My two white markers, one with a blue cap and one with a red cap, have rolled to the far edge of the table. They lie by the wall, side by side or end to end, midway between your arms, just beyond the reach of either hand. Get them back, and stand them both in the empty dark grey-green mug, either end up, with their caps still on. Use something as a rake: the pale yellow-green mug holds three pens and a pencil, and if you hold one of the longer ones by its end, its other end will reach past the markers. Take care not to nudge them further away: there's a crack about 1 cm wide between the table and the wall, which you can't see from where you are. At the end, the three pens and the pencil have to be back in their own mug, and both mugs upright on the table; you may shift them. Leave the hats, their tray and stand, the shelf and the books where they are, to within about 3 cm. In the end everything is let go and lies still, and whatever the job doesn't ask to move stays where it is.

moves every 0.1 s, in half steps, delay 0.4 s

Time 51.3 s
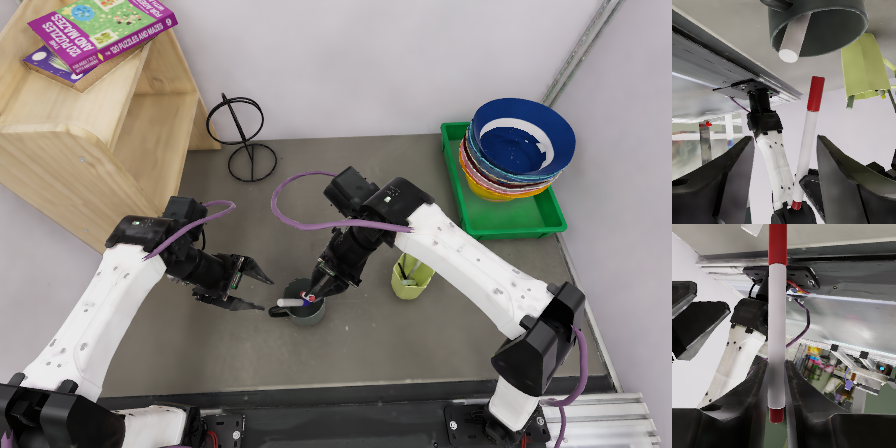C561 R484656301446581479577538448010 L464663303554584496529486595042

R490586538505500503490
R490582533
R491562523502498501490
R494544515
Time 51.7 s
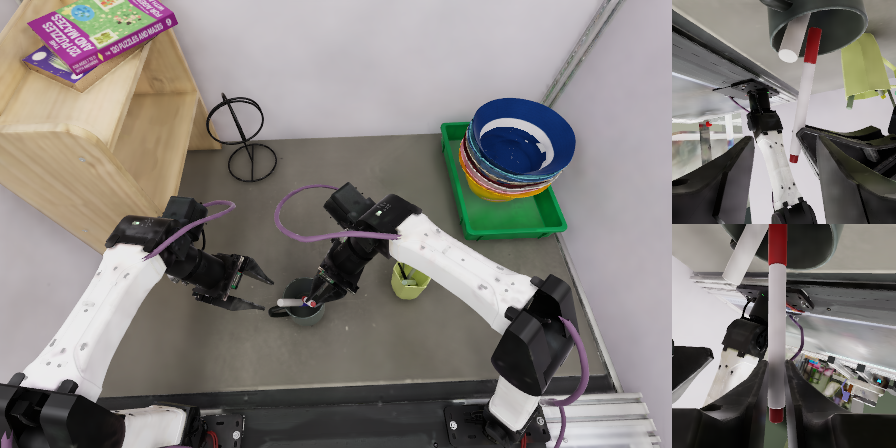C561 R483668303445581480576538448010 L464663303554584496529486595042

R497530510
R499526506
R501524505498498499532
R502524504498498499532
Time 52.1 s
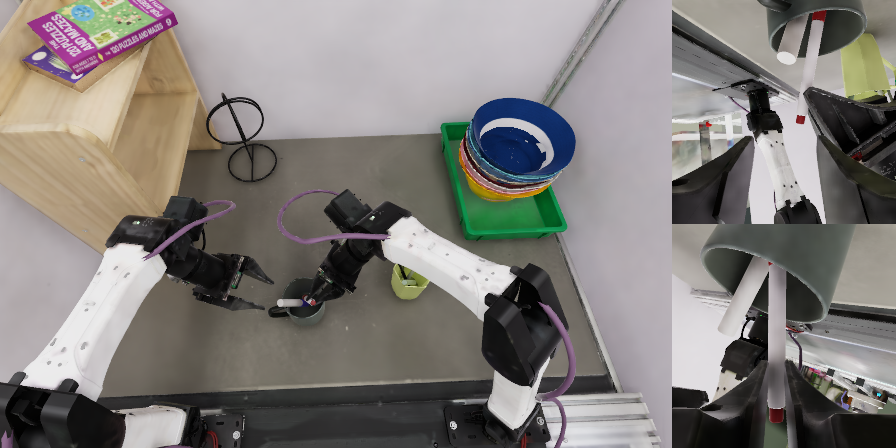C561 R482677307445581480576539448010 L464663303554584496529486595042

R502524504498498499528
R502522504
R501520503
R500514500
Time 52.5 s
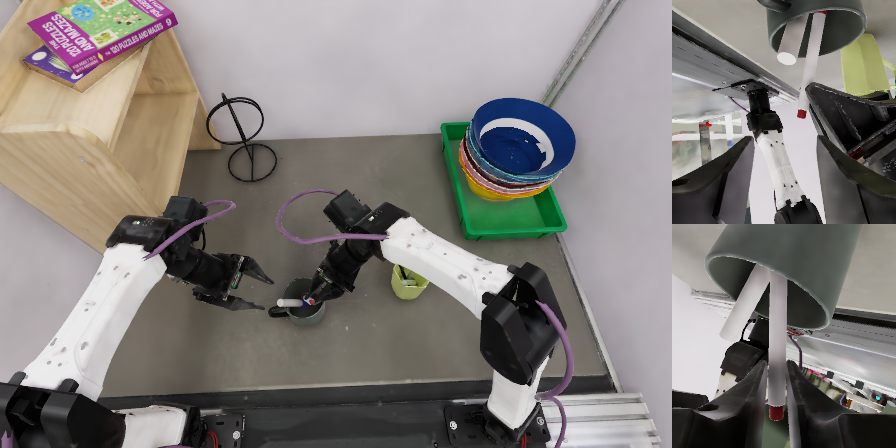C561 R482677307445581481576540449026 L464663303554584496529486595042

R498504499
hold
R498496499
R503488495
